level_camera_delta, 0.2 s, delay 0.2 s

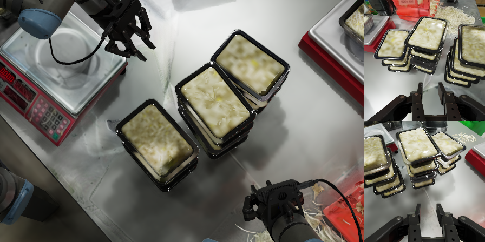R 183 1254 165, -17 80 58, 96 0 29, 33. L -88 1252 502, 55 75 -37, -57 1 -82, 33. Camera 1519, 0 97 25, 100 0 0

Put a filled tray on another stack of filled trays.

R479564595504466501500 L587566486495540496501
